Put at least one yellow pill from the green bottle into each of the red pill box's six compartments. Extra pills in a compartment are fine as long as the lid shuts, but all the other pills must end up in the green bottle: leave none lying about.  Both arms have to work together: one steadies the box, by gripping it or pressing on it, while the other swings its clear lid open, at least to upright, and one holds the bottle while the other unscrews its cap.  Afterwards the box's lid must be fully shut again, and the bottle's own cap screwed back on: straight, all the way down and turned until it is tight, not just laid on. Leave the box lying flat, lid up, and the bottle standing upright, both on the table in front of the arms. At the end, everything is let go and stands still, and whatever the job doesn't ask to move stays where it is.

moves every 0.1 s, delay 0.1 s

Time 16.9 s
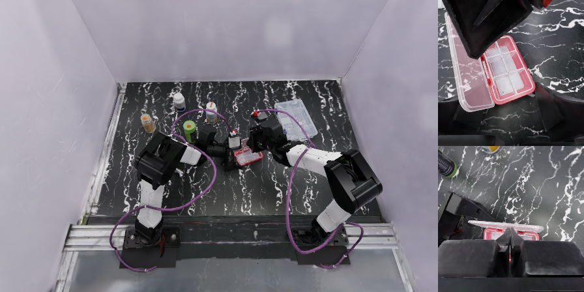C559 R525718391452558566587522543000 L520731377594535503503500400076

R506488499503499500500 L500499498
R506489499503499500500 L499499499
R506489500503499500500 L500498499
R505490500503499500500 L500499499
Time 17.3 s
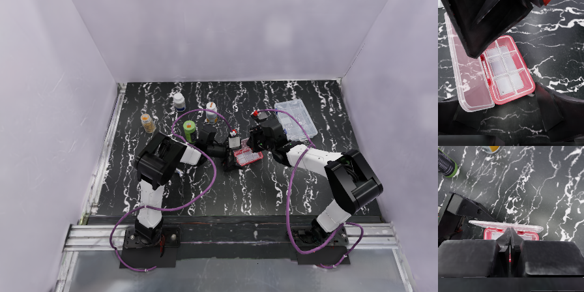C559 R525718391452558566587522543000 L520731377594535503503500400076

R505491500503499500500
R505491500503499500500
R506491500503499500500
R505491500503499500500
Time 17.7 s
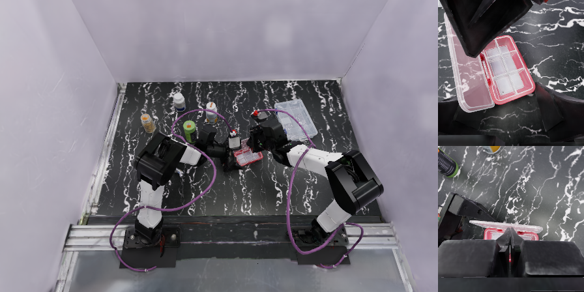C559 R525717391452557566587522544000 L520731376594535502503500400076

R505495500
R503501499 L500499502
R501505498 L499499502
R500505498 L499499502
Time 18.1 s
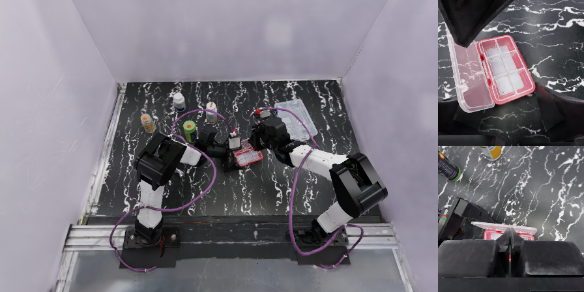C559 R526714391452555568587521545000 L520731376594535502503500400076

R499504498 L500499502
R499503499
R499503499
R499502500
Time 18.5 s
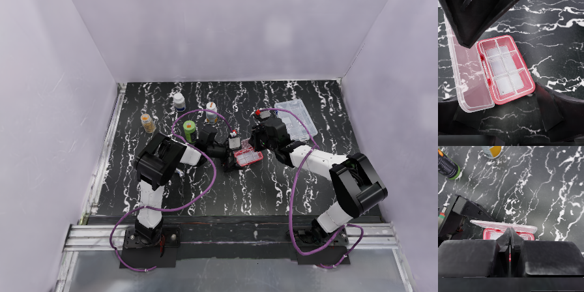C559 R526715391451555568587521545000 L520731376594535502503500400076

R499502500
R499502500
R500502500
R501499497 L500499501499499499514
R502496495 L500499501499499499511
R504490488 L498499501499499500510
